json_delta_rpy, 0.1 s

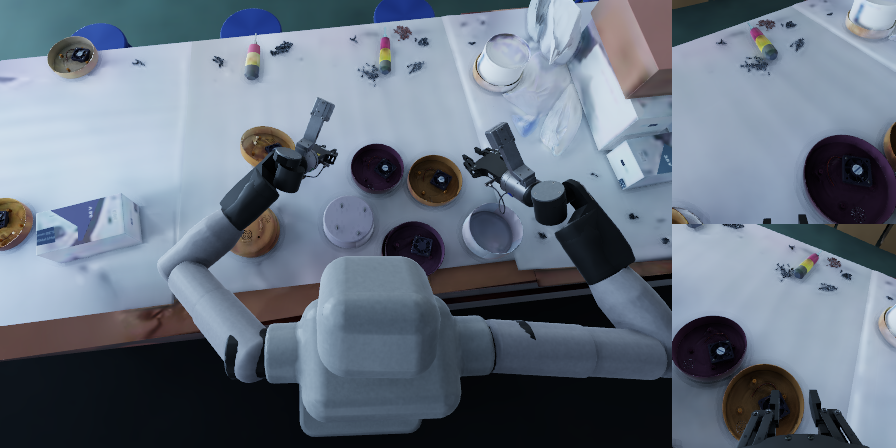R 466 -287 258, 75 31 -59, 47 -87 14, 28. L 540 83 177, 59 -34 -74, -50 -87 0, 25. Camera -10 60 1136, 32 1 -95, -3 -100 -2

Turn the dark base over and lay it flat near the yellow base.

{"left": {"position": {"x": -2.6, "y": 0.9, "z": 3.2}, "rotation": {"roll": -0.6, "pitch": 0.0, "yaw": -0.2}}}
